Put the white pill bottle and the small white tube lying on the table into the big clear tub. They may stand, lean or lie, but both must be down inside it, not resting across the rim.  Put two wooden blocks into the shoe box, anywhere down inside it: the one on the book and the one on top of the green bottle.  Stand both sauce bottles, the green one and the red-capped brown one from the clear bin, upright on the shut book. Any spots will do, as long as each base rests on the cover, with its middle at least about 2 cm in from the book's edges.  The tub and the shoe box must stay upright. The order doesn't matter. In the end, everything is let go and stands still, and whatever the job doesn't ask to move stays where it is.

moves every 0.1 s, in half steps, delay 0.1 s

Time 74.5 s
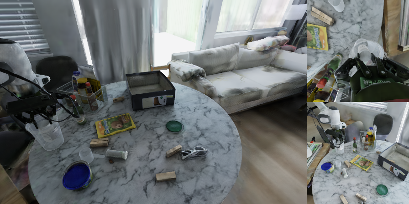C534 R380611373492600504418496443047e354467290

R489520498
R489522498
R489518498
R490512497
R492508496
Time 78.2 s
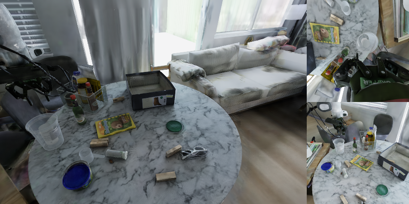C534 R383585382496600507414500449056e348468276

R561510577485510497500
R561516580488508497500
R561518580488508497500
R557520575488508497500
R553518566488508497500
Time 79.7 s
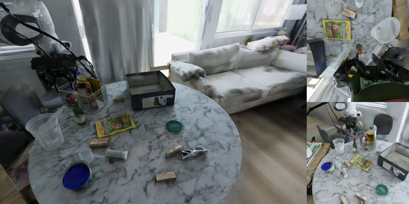C534 R397586405499600504410500457056e359468302

R524510512490502497500
R523510507490502497500
R521510504490502497500
R521510504490502497500
R520510503492502499500
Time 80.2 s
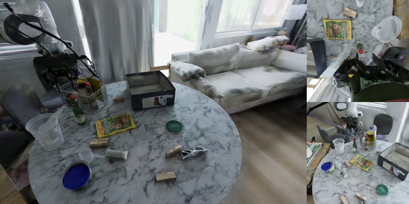C534 R397586406499600503410500457056e360469303

R518510504493502498500
R512508503
R505506504
hold
hold
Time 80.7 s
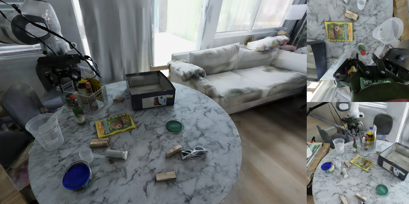C534 R400587407500600499409500458056e362469306

R498496497
R499496496
R499496496
R499496496
R499496496
R499496496
R499496496
R499498496
R499500496
R499500496
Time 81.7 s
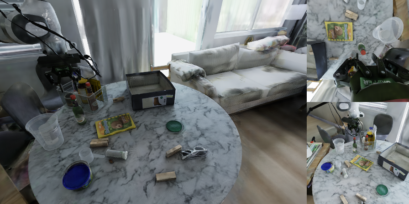C534 R400587407500600499409500458056e362469306

R499502496
R499502496
R499502496
hold
hold
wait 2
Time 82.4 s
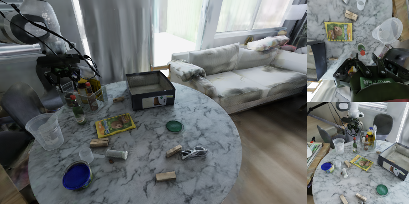C534 R400587406500600499409500458056e362469306

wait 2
R501516504
R502530506
R502544509
R504554515
R505556516
R506544518
R505538516
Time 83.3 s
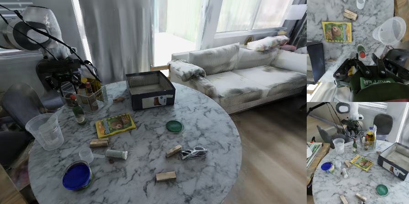C534 R399593406500600498409499458056e363470308

R505532516
R505532516
R505532516
R504528515
R504530515
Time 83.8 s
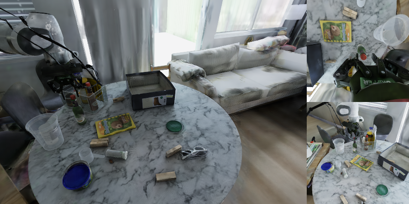C534 R399597406500600498409499458056e364471310

R504530515
R504526515
R504520515
R504516515
R504514515
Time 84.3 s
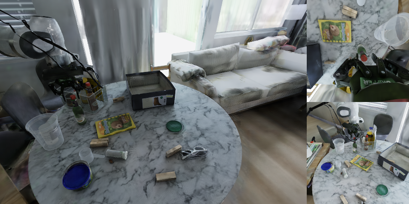C534 R399599406500600498409499458056e365471312

R504512515
R504512515502500499460
R504512512500500500460
R502508509500500500460
R502504509500500500460
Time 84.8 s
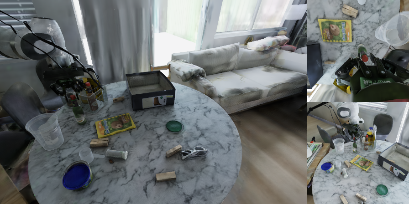C534 R400601407500600499409500458037e365471313

R502498509500500500468
R500498507500500500472
R501498504500500500472
R500498503500500500472
hold
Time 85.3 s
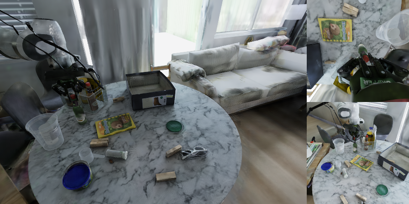C534 R400601408500600499409500458028e366472313

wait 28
R499480498
R500462500
R510444500500504500490
R518434501500508500490
R540446502501510502490
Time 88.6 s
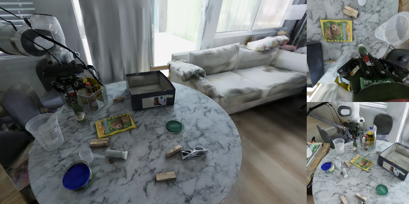C534 R400596408500600498409499459028e365471312

R560462502501512502490
R582484503501512502490
R595500503501514502490
R585510506501510502490
R588518511500508503490
